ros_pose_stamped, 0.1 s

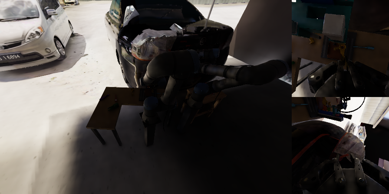R 362 -235 968, 79 52 -32, 6 45 89, 42. L 315 90 656, 24 4 -97, -20 -98 -8, 9. Camera -509 482 1448, 66 -24 -71, -35 -94 0
right_pose: {position: {x: 0.3619, y: -0.2345, z: 0.9683}, orientation: {x: 0.254, y: 0.772, z: 0.458, w: 0.361}}
right_gripper: {position: 0.0417}
left_pose: {position: {x: 0.3154, y: 0.0903, z: 0.6559}, orientation: {x: -0.987, y: 0.104, z: -0.116, w: 0.031}}
left_gripper: {position: 0.0087}

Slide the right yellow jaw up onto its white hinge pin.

right_gripper: {position: 0.0418}
left_pose: {position: {x: 0.3198, y: 0.0929, z: 0.6545}, orientation: {x: -0.988, y: 0.097, z: -0.118, w: 0.036}}
left_gripper: {position: 0.0000}
